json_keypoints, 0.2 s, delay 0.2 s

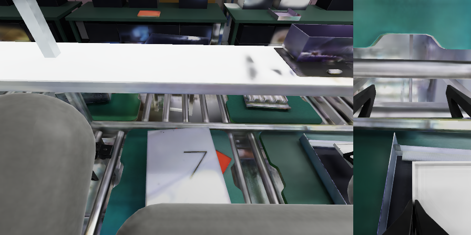R 411 -563 121, 69 4 -72, 5 -100 -1, 3. L 386 350 61, 0 -29 -96, -100 0 0, 85. Base. Camera 64 62 666, 70 0 -71, 1 -100 1
{"right": {"points": [328.1, -567.7, 207.5, 410.4, -551.2, 121.0, 411.6, -573.9, 120.7]}, "left": {"points": [386.6, 384.9, 175.8, 333.8, 350.0, 61.2, 438.6, 350.0, 60.8]}, "base": [0.0, 0.0, 0.000]}

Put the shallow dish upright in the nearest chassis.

{"right": {"points": [325.1, -569.2, 134.8, 406.8, -554.5, 47.6, 407.6, -574.5, 47.2]}, "left": {"points": [386.8, 384.9, 175.8, 333.3, 350.0, 61.3, 439.0, 350.0, 60.7]}}
